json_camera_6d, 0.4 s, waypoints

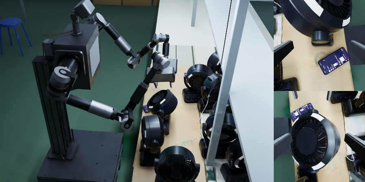R 157 -29 1781, 20 51 83, 97 -1 -23, 81. L 173 -43 1920, -5 100 5, -98 -6 20, 82. Camera 1284, 0 -83 -56
{"right": {"position": [0.157, -0.029, 1.781], "rotation": [0.105, -0.859, 0.501, 0.973, -0.014, -0.229], "gripper": 0.081}, "left": {"position": [0.173, -0.043, 1.920], "rotation": [-0.200, 0.038, -0.979, -0.979, -0.055, 0.198], "gripper": 0.082}}

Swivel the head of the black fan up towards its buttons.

{"right": {"position": [0.155, -0.036, 1.778], "rotation": [0.106, -0.860, 0.499, 0.973, -0.013, -0.229], "gripper": 0.082}, "left": {"position": [0.173, -0.042, 1.920], "rotation": [-0.199, 0.038, -0.979, -0.979, -0.055, 0.197], "gripper": 0.081}}
